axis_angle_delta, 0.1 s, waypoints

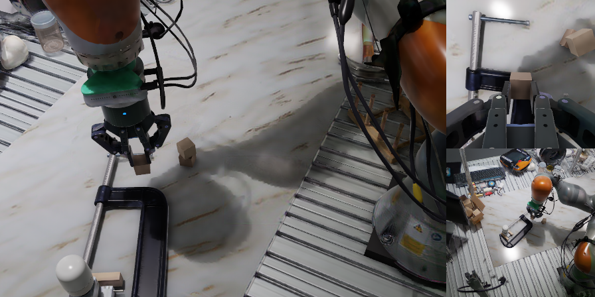R 508 133 93, 0 1 -100, -81 -59 0, 26. Camera 82 549 750, 34 -57 -75, -89 -46 -5

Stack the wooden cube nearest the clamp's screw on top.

position: -3.8 -9.2 0.5; rotation: -0.08 -0.23 -0.97 0.9; gripper: 0.0
